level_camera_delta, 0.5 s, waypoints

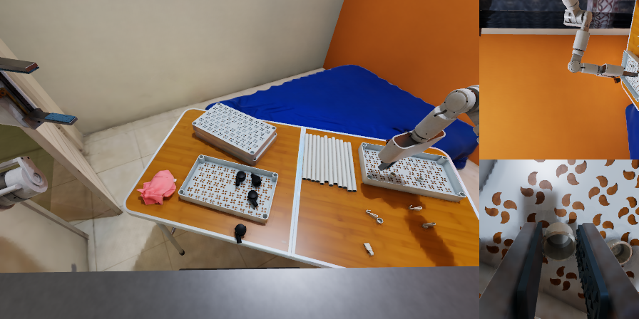R 535 609 467, 3 99 14, 95 -7 29, 17. L -330 206 312, 98 1 -20, -1 100 0, 94. Base. Camera 668, 0 77 64, 100 0 0

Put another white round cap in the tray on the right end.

R501529499501499500483 L500500500500500500501 B500500500
